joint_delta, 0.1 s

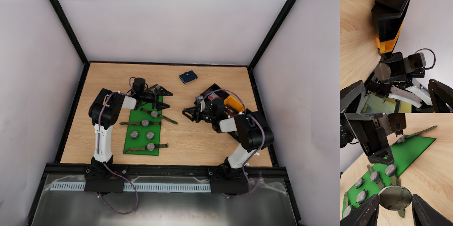R joints 14 96 28 41 -50 13, 313 -93 98, 37 88 -30, 69 -48 -54, 39. L joints -20 120 61 37 70 -90, 367 0 123, -3 -99 -14, 35 -14 93, 76. Camera -203 19 972, 50 -2 -87, 1 -100 3

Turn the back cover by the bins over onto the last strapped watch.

R478600571780374539495 L466524541645563364499
